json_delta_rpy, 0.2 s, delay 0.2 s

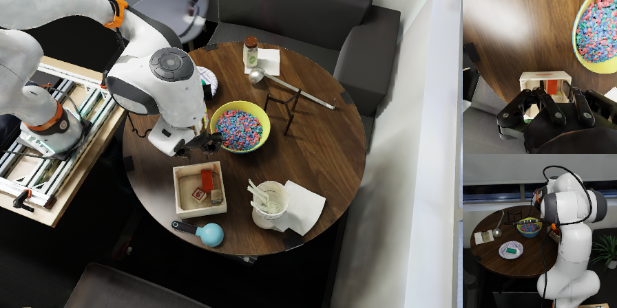R 538 9 109, 3 0 -100, 88 47 3, 44. Camera 738 -277 817, -15 41 -90, 93 36 1

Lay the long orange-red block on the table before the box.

{"arm": {"position": {"x": 0.1, "y": 0.1, "z": -4.6}, "rotation": {"roll": -0.2, "pitch": 0.2, "yaw": 0.4}, "grip": 0.49}}
